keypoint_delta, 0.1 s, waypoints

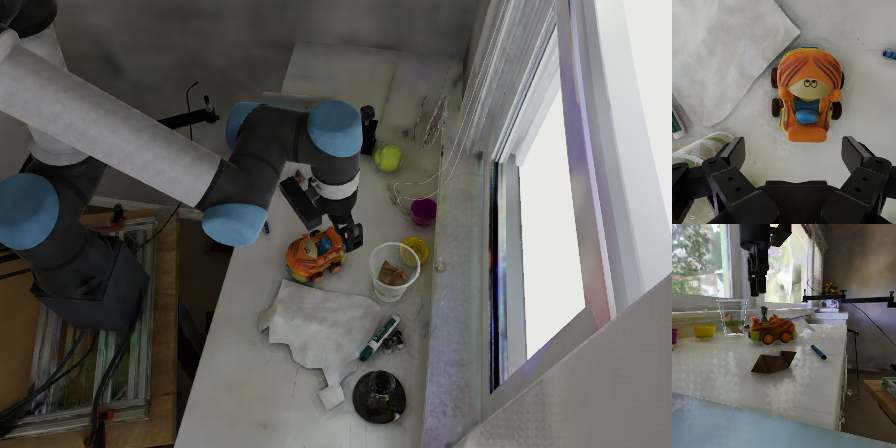R -3 808 484, -1 100 1, -54 -1 84, 84. Camera 933, 0 85 52, 100 0 0

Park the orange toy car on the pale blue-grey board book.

R481524514498499492505501506
